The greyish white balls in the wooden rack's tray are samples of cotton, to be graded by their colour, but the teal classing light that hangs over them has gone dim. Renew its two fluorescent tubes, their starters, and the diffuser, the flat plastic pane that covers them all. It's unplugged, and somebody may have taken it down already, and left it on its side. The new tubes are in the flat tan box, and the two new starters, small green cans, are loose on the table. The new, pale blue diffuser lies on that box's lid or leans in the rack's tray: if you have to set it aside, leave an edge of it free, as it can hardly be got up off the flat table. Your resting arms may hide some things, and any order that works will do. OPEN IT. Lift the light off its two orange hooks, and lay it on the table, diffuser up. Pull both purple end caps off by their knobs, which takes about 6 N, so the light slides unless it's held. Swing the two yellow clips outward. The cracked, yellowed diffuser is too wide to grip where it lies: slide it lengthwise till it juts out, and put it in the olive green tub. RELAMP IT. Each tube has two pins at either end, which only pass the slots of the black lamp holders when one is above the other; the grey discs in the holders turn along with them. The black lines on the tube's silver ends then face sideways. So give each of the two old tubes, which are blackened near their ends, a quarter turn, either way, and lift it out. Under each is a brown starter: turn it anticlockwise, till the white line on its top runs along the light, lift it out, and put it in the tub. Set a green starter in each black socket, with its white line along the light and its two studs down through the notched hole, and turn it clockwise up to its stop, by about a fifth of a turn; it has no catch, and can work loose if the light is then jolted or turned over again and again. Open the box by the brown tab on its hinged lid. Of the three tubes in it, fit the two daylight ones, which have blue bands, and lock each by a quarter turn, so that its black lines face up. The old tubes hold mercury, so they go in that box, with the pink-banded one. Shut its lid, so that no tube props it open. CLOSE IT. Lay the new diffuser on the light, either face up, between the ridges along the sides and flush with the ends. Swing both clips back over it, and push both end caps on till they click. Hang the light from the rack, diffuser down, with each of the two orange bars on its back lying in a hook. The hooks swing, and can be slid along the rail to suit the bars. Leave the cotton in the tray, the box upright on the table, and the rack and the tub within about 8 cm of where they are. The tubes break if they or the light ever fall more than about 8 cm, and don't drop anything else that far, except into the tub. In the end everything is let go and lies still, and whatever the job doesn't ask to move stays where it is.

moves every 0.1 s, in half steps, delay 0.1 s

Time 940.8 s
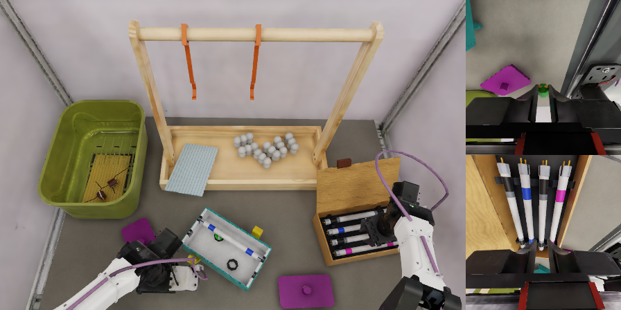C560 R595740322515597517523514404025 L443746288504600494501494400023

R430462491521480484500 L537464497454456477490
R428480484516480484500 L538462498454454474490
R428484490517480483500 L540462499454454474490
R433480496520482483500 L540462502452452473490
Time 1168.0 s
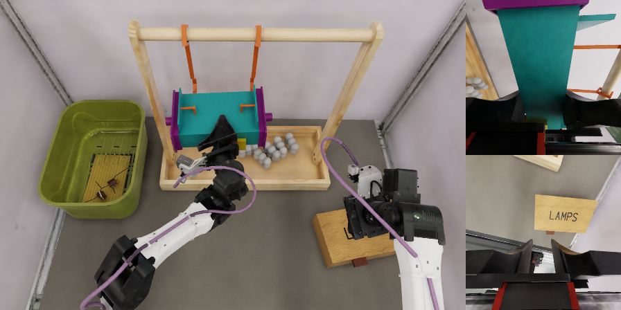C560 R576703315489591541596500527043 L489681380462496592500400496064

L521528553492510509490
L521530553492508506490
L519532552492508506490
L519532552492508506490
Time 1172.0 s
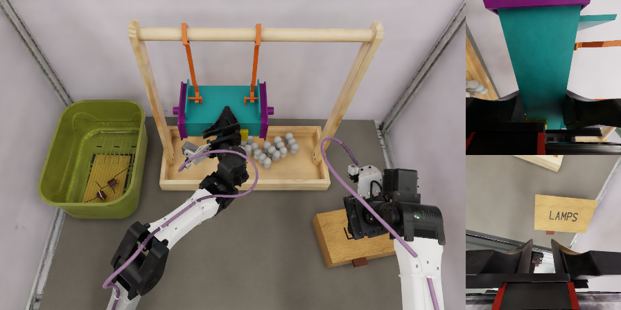C560 R576703315489591541596500527043 L491688391465498594502400498064

L499506502
L499504502
L499504502
L499506502
L499504502
L499504502
L499504502
L499504502499500502514
L500504500
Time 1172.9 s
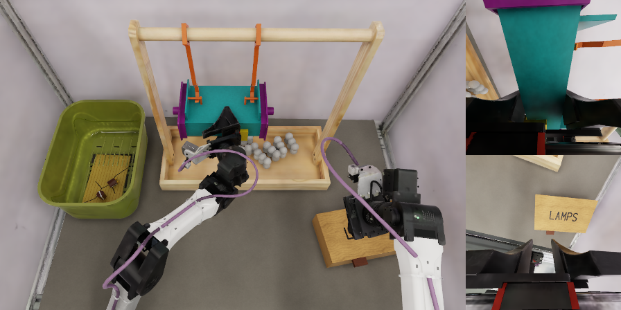C560 R576703315489591541596500527043 L491688391465498594502400498064

L502504501
L503512503497500503491
L503516503497500503489
L503514503497500503491
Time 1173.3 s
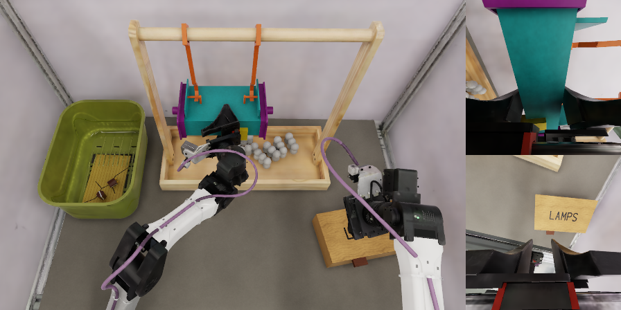C560 R576703315489591541596500527043 L491687391465497594502400498072

L503510503
L502510504
L502510504
L502508504500500500504
L503508503
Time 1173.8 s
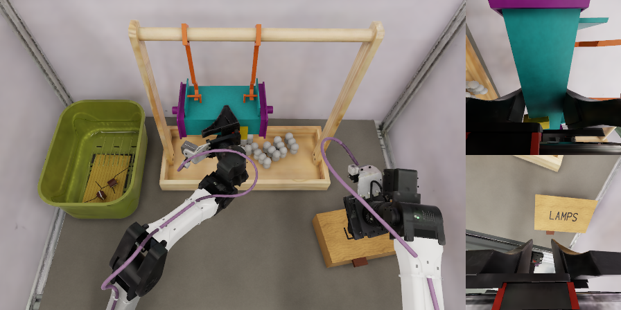C560 R576703315489591541596500527043 L491687391465498594502400498069

L503508503
L503512503
L503512503
L503512503
L503512503499500502515
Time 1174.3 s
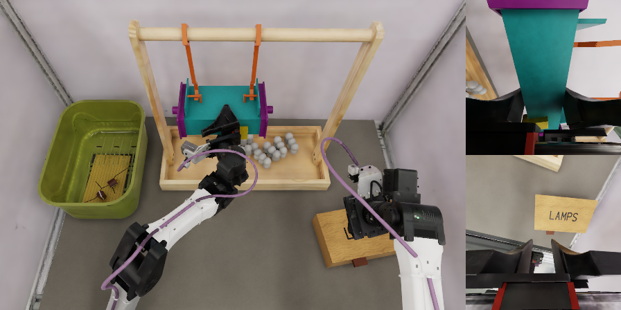C560 R576703315489591541596500527043 L491687391465497593502400498073

L503510503499500502515
L503512503497500503511
L503522503493500505500
L502522504493500505500
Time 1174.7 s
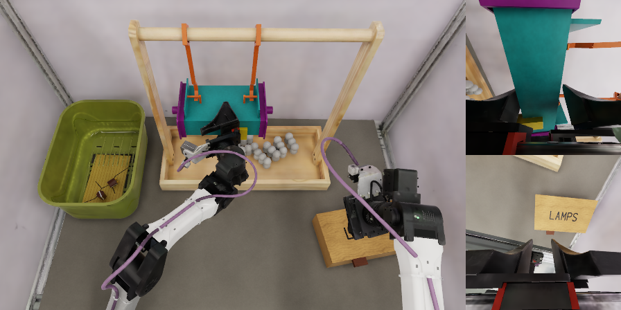C560 R576703315489591541596500527043 L491685391465496593500400495087

L503520503493500505500
L503516481495498503500
L502512460496496502500
L503514443
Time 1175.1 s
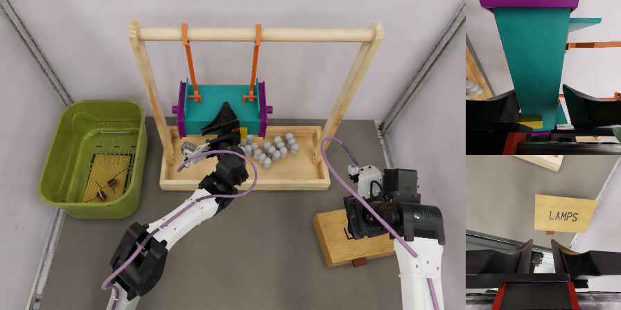C560 R576703315489591541596500527043 L491687390464496593500400496087

L503498427
L497468419503496497500
L492460418504494495500
L493466411505494497500
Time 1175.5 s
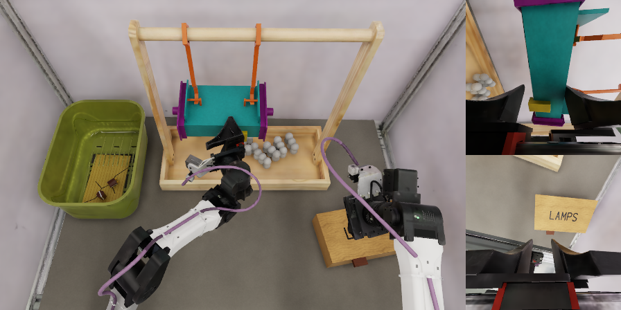C560 R576703315489591541596500527043 L494691382465498594501400498088

L496478405505494497500
L492484418504496498500
L498488421501498498500
L500490419
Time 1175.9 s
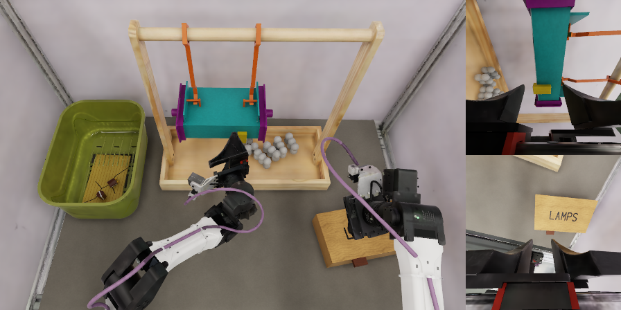C560 R576703315489591541596500527043 L497692369466497594501400497088

L503494414501500498500
L498490431
L500490438500500500500
L495488449
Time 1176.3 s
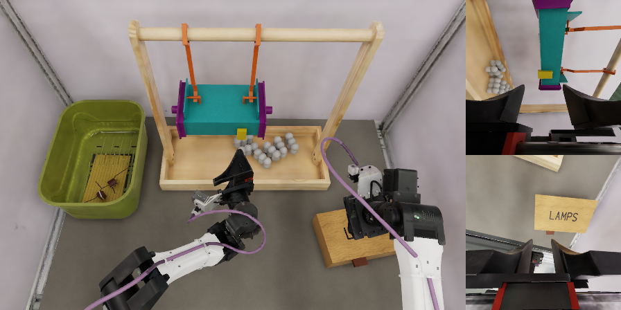C560 R576703315489591541596500527043 L500695358468497595501400497088

L491490454500498500500
L490488458502498501500
L492488462
L491486467500500503500
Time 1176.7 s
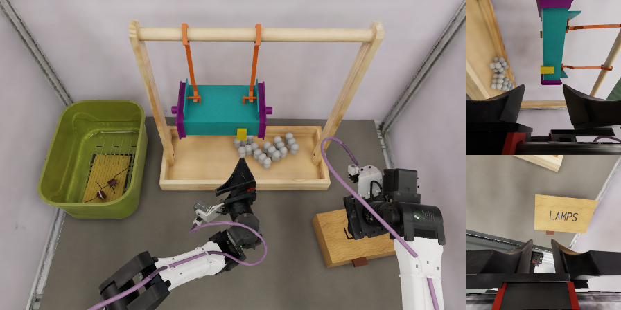C560 R576703315489591541596500527043 L502697353468497595501400497088

L490484471
L490486474
L490486474
L490488474499500502500
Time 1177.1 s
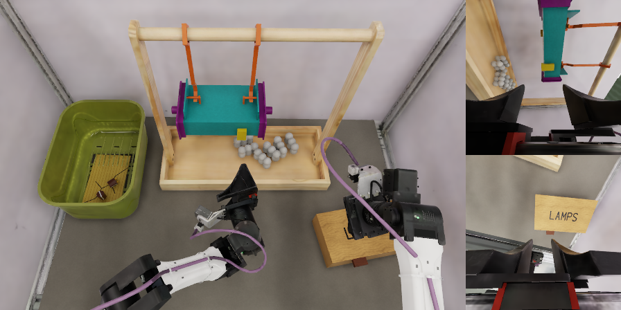C560 R576703315489591541596500527043 L503697349469497595501400497088

L489488478
L487486484
L486482488
L486482491
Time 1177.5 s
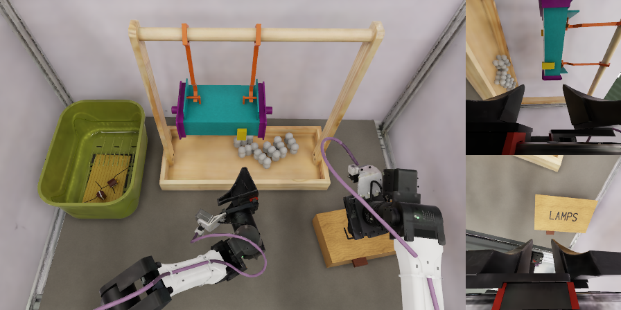C560 R576703315489591541596500527043 L503698348469497595501400497088

L488484490
L491486492
L494492495
L498504499498500506500
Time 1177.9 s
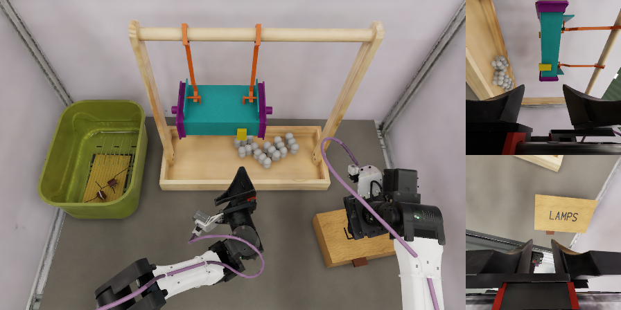C560 R576703315489591541596500527043 L501695346468497595499400496088

L502512501496500507500
L502510501498500506500
L502506501
L502504501
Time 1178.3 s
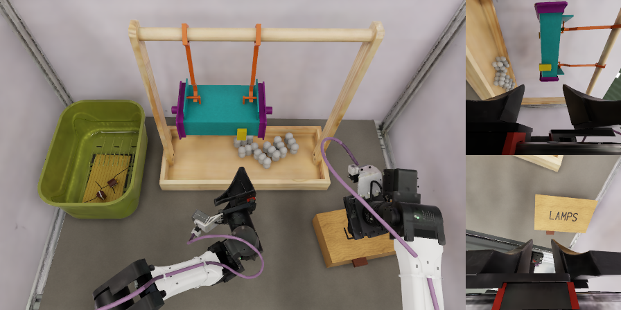C560 R576703315489591541596500527043 L501695346468497595502400497088

L502504501
L502504501
L502504501
L502504501
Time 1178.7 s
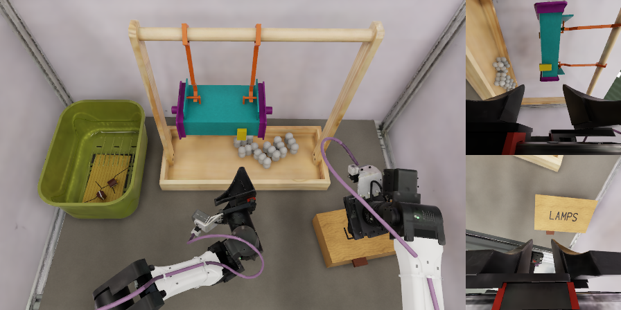C560 R576703315489591541596500527043 L501695346468497595502400498088

L502504501
L502504501
hold
L502504501
L502504501
L502506501
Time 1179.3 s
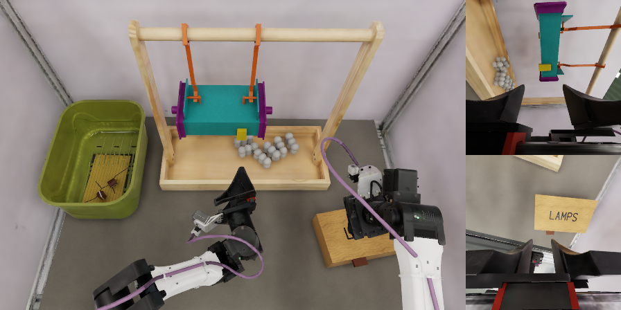C560 R576703315489591541596500527043 L501695346468497595501400497088

L502506501
L502506501
hold
hold
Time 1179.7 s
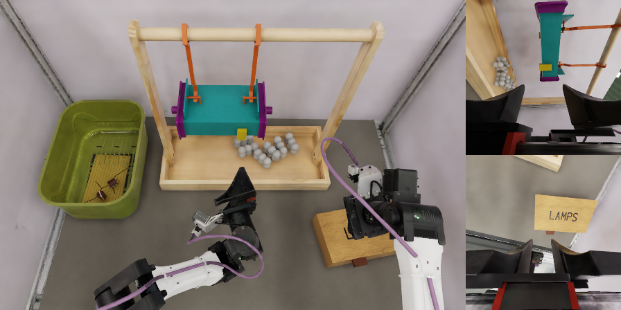C560 R576703315489591541596500527043 L501696346468497595502400497088

hold
hold
hold
hold
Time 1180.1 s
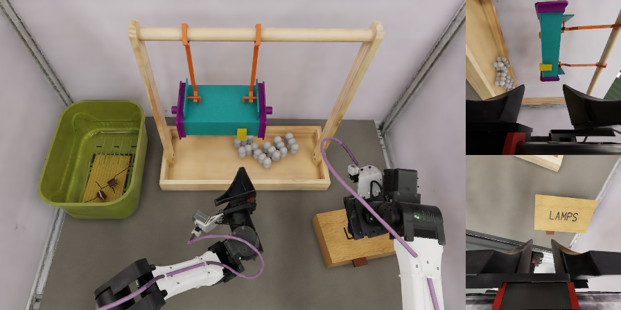C560 R576703315489591541596500527043 L501696346468497595502400497088

done
